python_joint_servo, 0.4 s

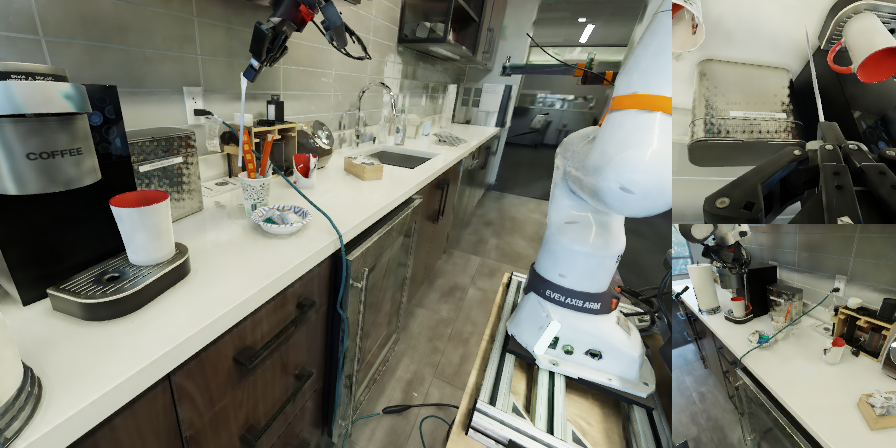R joints 15 -14 -2 -121 21 138 -25, 593 169 358, 45 36 -82, -45 88 15, 1. Camera 80 646 351, 49 -78 -40, -83 -55 5
arm.servo_j([0.254, -0.246, -0.043, -2.111, 0.372, 2.417, -0.444])
arm.gripper.move(0.001)

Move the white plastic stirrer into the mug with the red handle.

arm.servo_j([0.315, -0.023, 0.128, -1.887, 0.203, 2.489, -0.097])
arm.gripper.move(0.000)
